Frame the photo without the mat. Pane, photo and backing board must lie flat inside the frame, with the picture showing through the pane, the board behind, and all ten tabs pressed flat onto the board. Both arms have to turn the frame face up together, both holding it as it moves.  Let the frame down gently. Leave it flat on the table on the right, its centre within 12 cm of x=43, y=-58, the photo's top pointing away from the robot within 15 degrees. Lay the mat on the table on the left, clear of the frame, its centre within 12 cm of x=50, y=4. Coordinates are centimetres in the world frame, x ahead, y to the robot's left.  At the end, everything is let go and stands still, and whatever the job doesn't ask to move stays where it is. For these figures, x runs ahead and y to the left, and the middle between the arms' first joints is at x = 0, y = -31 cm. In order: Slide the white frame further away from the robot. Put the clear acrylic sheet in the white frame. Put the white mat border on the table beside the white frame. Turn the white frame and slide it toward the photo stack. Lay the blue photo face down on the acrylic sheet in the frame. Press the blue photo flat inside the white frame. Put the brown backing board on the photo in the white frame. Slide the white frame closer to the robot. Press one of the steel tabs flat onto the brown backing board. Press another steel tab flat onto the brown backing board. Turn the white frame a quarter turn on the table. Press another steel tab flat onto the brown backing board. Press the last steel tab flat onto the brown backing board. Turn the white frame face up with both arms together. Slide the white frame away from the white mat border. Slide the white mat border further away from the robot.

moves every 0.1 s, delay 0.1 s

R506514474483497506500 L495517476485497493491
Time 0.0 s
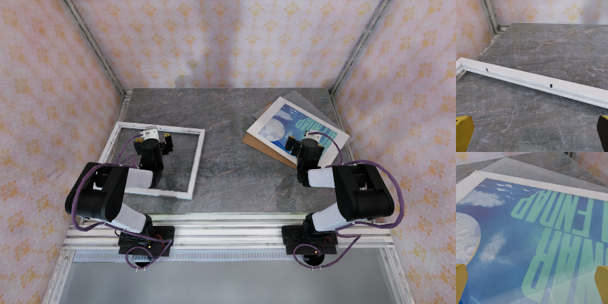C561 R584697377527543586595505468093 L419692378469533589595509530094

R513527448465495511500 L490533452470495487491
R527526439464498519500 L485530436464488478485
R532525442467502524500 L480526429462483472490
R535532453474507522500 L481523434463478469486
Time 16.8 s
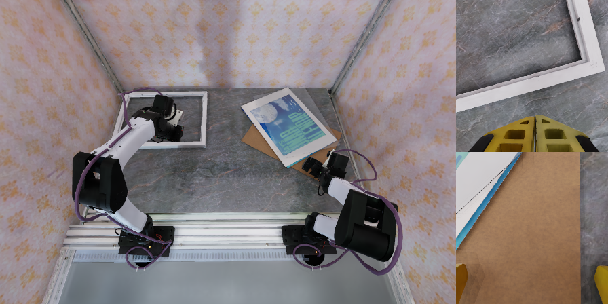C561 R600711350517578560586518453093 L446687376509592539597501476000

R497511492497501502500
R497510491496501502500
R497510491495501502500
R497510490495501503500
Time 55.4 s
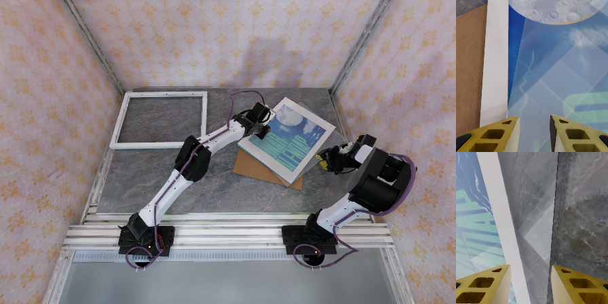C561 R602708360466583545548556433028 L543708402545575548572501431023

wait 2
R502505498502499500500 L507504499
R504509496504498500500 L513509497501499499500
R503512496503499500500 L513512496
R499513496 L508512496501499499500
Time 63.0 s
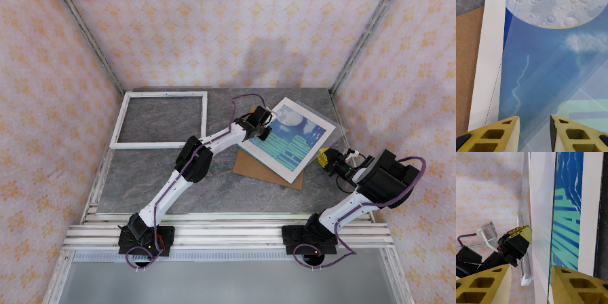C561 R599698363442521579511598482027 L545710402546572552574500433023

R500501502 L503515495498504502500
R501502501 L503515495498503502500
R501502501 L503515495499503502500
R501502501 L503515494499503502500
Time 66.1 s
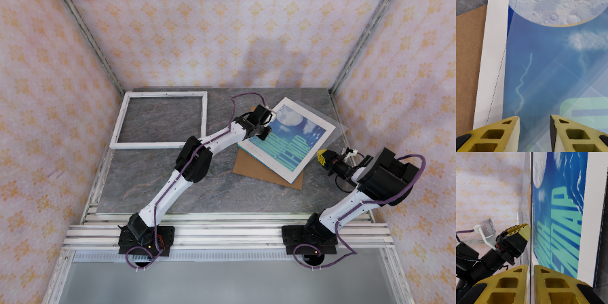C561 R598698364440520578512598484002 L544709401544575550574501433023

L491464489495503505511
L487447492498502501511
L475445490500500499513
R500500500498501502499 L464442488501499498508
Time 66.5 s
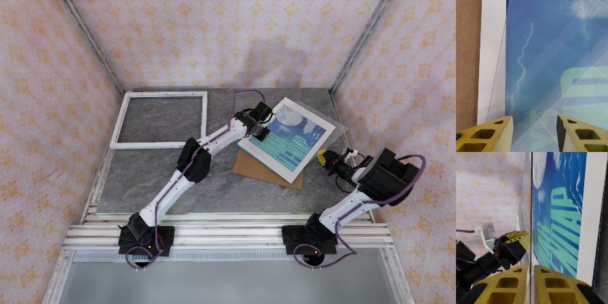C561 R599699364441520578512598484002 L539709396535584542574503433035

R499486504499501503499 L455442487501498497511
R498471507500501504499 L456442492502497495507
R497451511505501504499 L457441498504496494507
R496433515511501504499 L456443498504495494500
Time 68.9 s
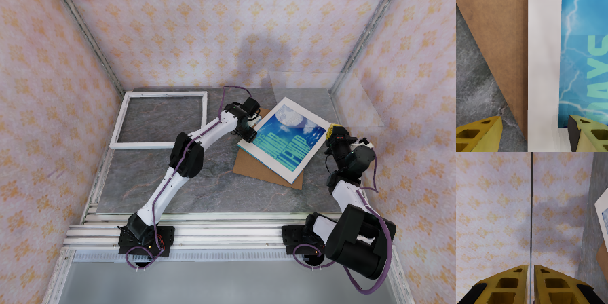C561 R597658370496502600492600498002 L521711394522594527576501435050

R499478496510503492499 L515488510506501494500
R500481497509502492499 L515488511507501494500
R500484498507501494499 L514489510506501494500
R500487499506501495499 L513491509506501495500
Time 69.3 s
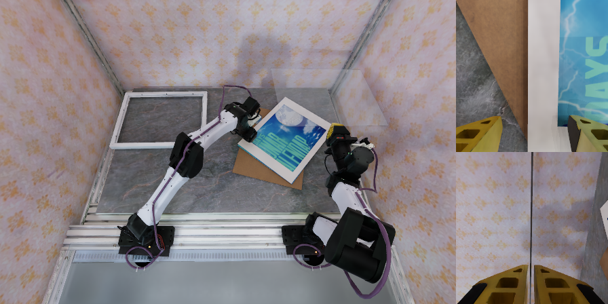C561 R597655369499498600495600502002 L522710394522593528576501435050

R499491499504500497499 L511492508505501496500
R499494499503499498499 L509494505504501497500
R499498500 L505496503
hold
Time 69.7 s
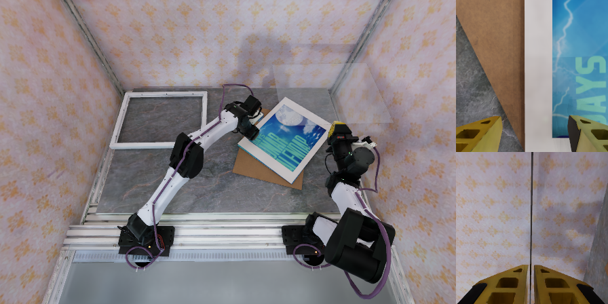C561 R597652369499493600499600507002 L525708396526591532575501434050

R499502500 L499502500
R499503500 L498503499
R499503500 L497503499
R499503500 L498503499
R499503500 L498503499
R499503501 L498503499
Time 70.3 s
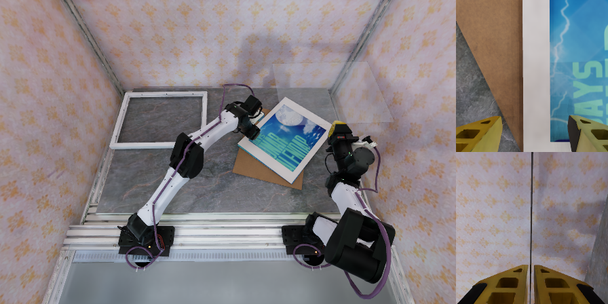C561 R597652369499492600500600508002 L525707396527590533575501434050

R499503501 L498503499
R500502501 L498503499
R501502500 L498503499
R501502500 L501508500
R500502501 L504514501500499500500
R500502501 L504518501
R500502501 L504522502
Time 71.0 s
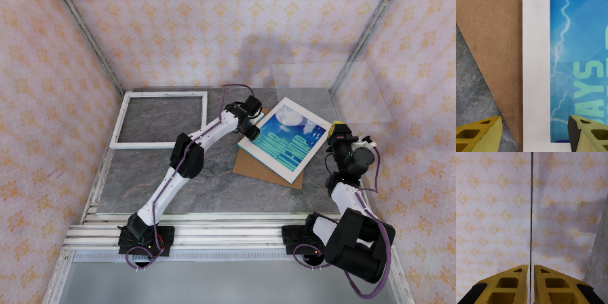C561 R597652369498492600500600508002 L525708396527590533575501434050

R501502500 L501526499
R501502501 L499529497498499501500
R501502500 L499522498
R500502501 L501513499
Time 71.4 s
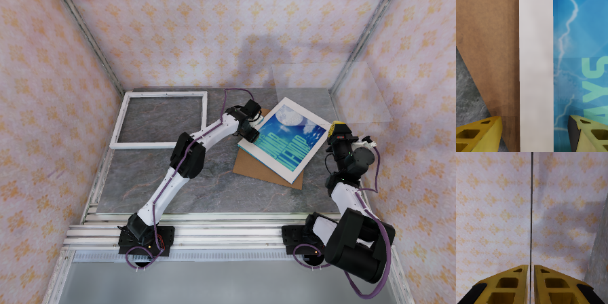C561 R597652369498492600500600508002 L525713396527591532575501434050

R500502501 L500513498
L500513498
L499513497
L499513498
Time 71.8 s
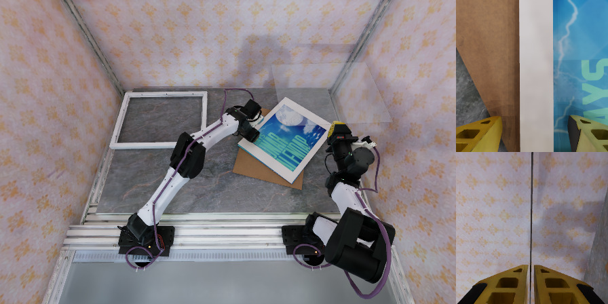C561 R597652369498493600499600507002 L526713397528590533575501434050

L499512498
L498512496
L498512496498499502500
L498512496498499502500
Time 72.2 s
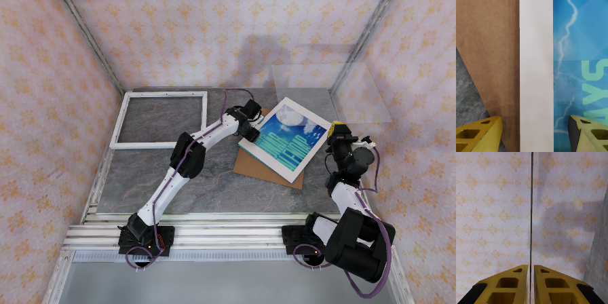C561 R597653369498493600499600507002 L526713397528590534575501434050

L497512496498499503500
L497512495497500503500
L497512495497500503500
L497512495497500503460
L497512496497499503460
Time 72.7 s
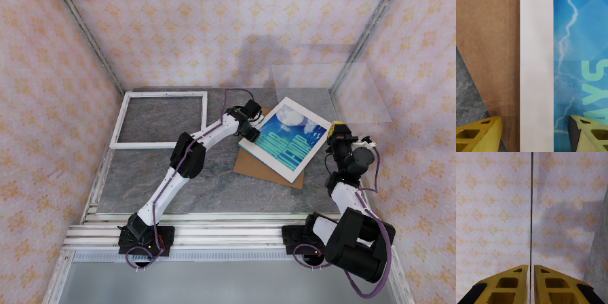C561 R597653369498493600499600507002 L527713397529590533575500434041

L493512498498499504468
L492511499498499504477
L492511498498499504477
L492511498498499504477
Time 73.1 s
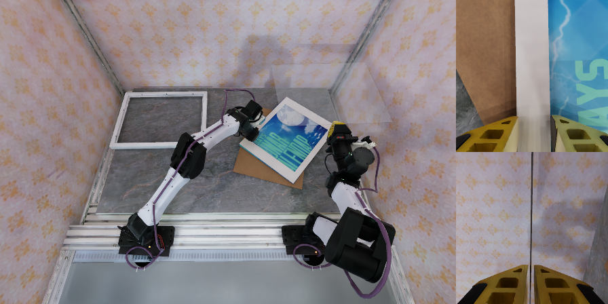C561 R597653369498493600499600507002 L528713396530589533574500433024

L492511498498499504490
L492511498498499504490
L492511498498499504490
L492511498498499504490
L492511498498499504490
L492511498498499504490
L492511498498499504490
L492511498498499504490
L492511498498499504490
L488501494495499506490
L484492489493499508490
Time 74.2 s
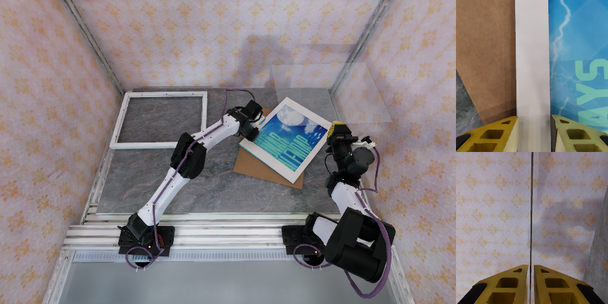C561 R597653369498493600499600507002 L528713396530589533574500433024

L489477493496499505490
L494462497499499502490
L495463498
L497467500
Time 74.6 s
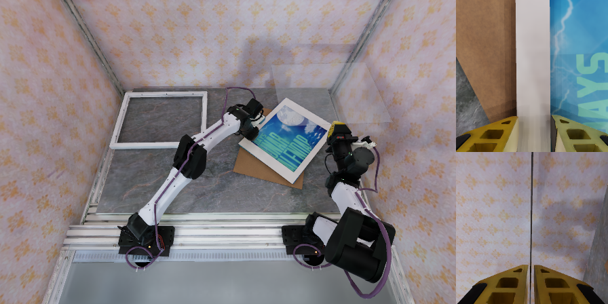C561 R597653369498493600499600507002 L527712395526592530575500433024

L497473500
L500473502503500498490
L501473503504500497490
L501473503504500497490
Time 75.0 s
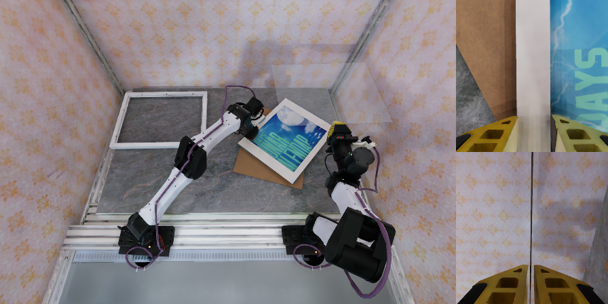C561 R597653369498493600499600507002 L526711395525593529575500434024

L501474503504500497490
L501475502503500498490
L501476502503500498490
L502476503504500497490
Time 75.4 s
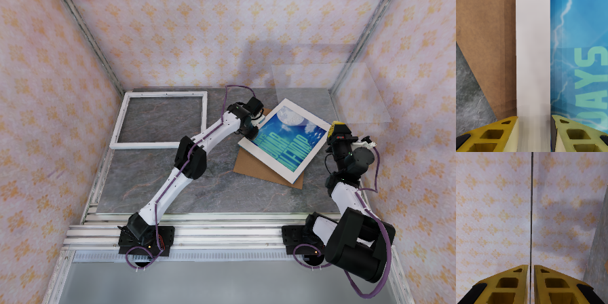C561 R597653369498493600499600507002 L526710394524593528575500434024

L503482504504500497490
L504486504503500497490
L505491505503500497490
L505497505502500498490
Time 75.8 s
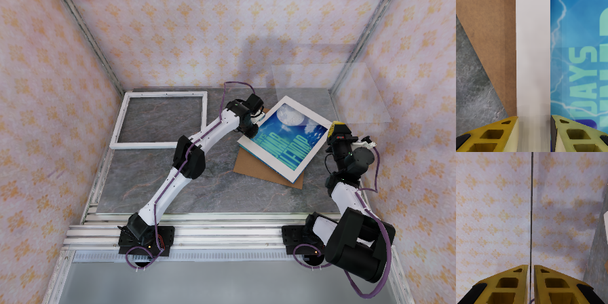C561 R597653369498493600499600507002 L525705394525592530575501434024

L504500503
L504500503
L501506501
L501507501
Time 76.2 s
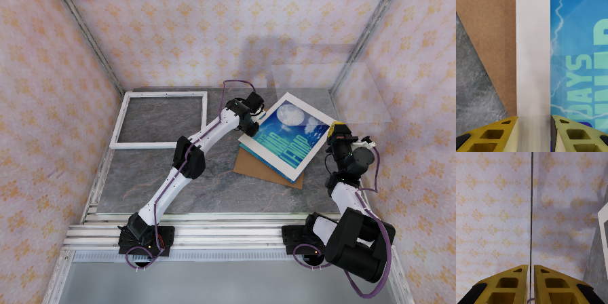C561 R597653369498493600499600507002 L526703395527591531575501434024

L501507501
L501507501
L500507501
L500506500
L500508499
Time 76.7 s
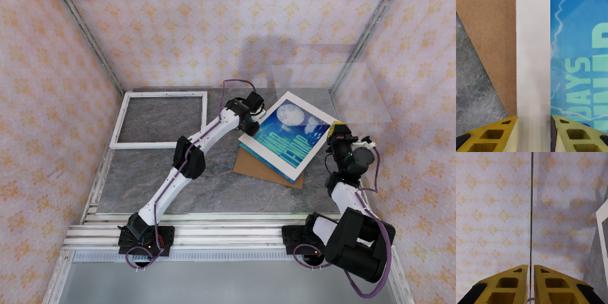C561 R597653369498493600499600507002 L526702395527591532575501434024

L500509499
L500508499
L499507500
L500504500
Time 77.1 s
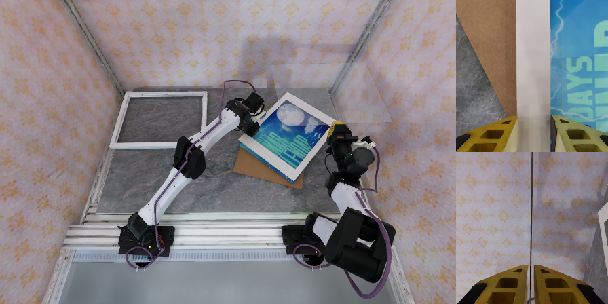C561 R597653369498493600499600507002 L526704395527591531575501434024

L500499500
L500497499
L499498499
L499499499
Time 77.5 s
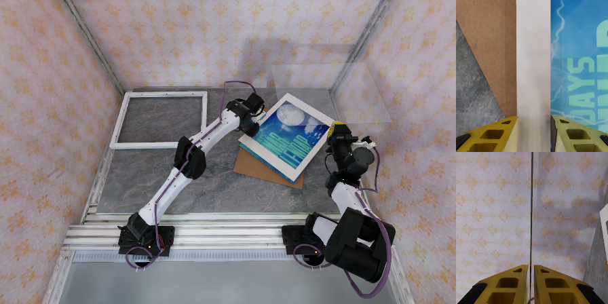C561 R597653369498493600499600507002 L527704396527591531575501434024

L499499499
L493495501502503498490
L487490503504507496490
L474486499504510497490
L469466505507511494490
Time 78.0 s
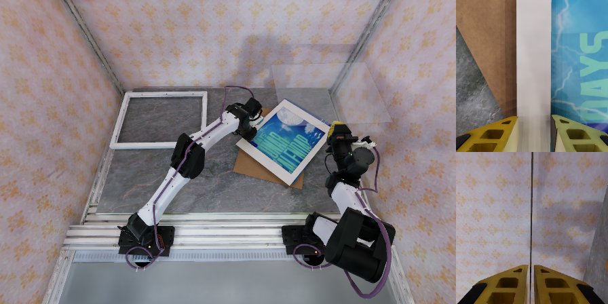C561 R597653369498493600499600507002 L523711393524593528574501433024

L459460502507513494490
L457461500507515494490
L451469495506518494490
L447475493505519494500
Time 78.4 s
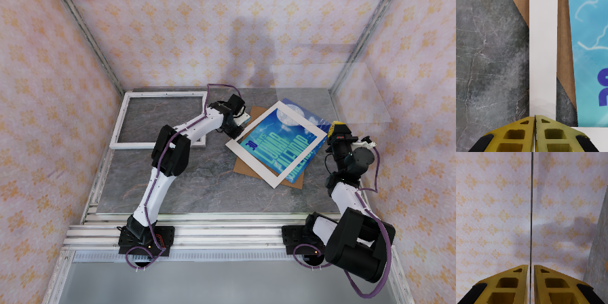C561 R597653369498493600499600507002 L506706393525593527569502428000

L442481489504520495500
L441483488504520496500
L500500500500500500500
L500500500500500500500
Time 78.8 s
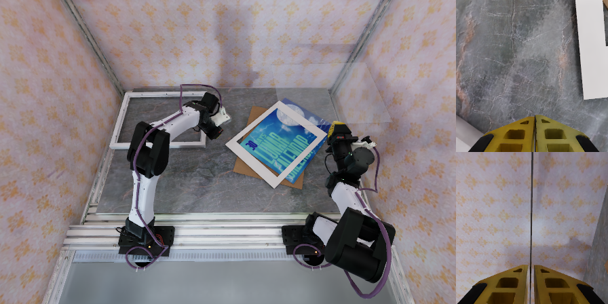C561 R597653369498493600499600507002 L483705392528593524563502422000

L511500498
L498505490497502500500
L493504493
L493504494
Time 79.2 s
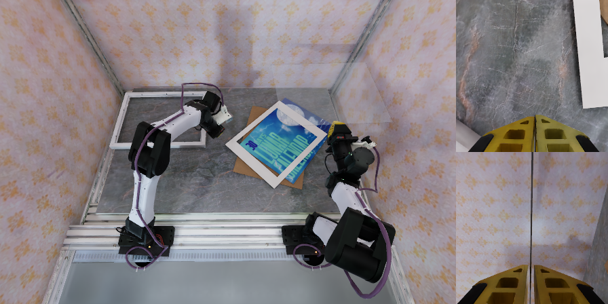C561 R597653369498493600499600507002 L488704393529592526562503422000

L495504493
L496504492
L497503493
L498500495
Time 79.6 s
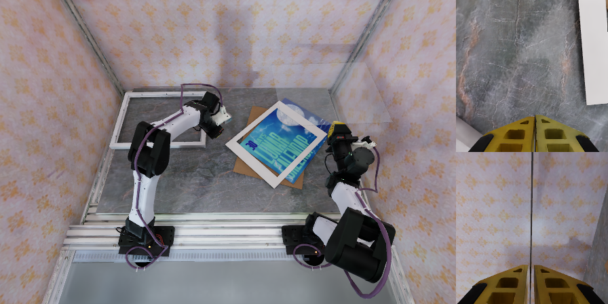C561 R597653369498493600499600507002 L487705392528593525562502422000

L500497497
L501496497
L501496497
L501496498
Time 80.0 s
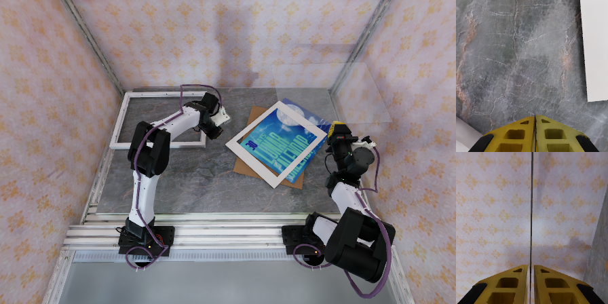C561 R597653369498493600499600507002 L487706392528593524562501422000

L501496498
L500496499
L500496499
L500496500
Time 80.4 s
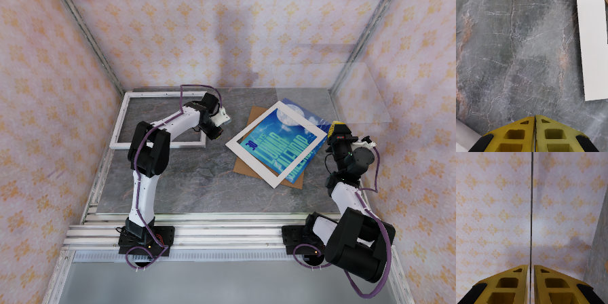C561 R597653369498493600499600507002 L487706391528593523562500421000

L500496500
L500497500
hold
hold
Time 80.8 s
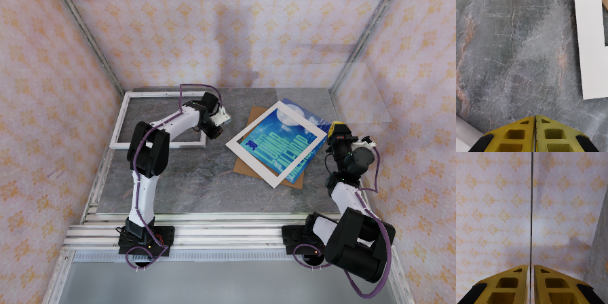C561 R597653369498493600499600507002 L487705391529593523562501421000

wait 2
L522502510503496498518
L544502519505492494518
L566505528507489491534
L583511533509488489522
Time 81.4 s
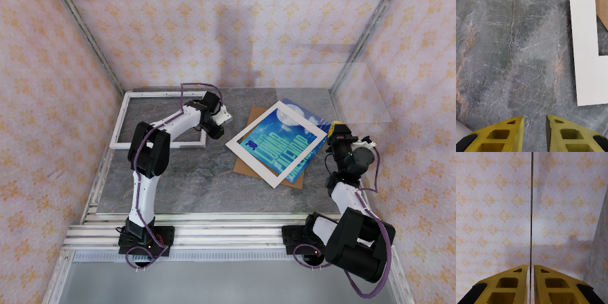C561 R597653369498493600499600507002 L494702393532591527564500423027

L582523531507490491512
L573528529506492493500
L546522526505493496500
L522516521505493498500
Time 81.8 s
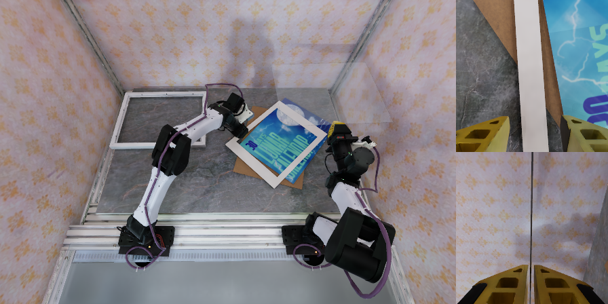C561 R597653369498493600499600507002 L517706397539587530565497424038

L506511515504494499500
L504510515504495500500
L504510514504495500500
L504510514504495500500
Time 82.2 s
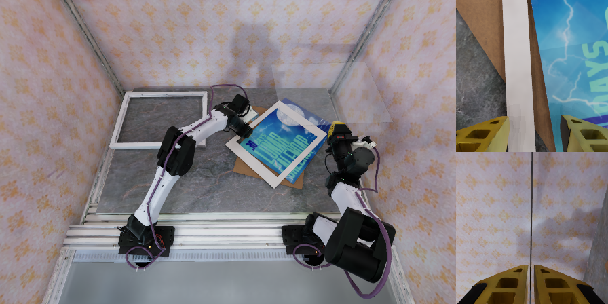C561 R597653369498493600499600507002 L520707398540586531566497425038

L504510512503496500500
L503509509502498500500
L501505505
L501500502
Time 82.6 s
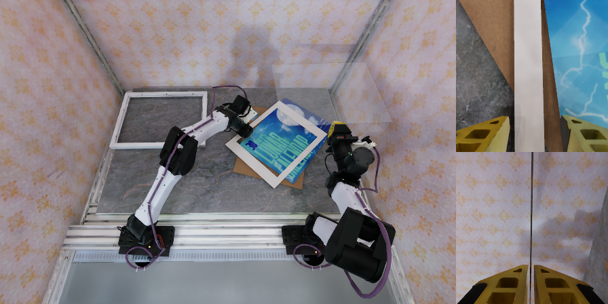C561 R597653369498493600499600507002 L521710401538586535569499428038

L502497501
L501498500
hold
hold
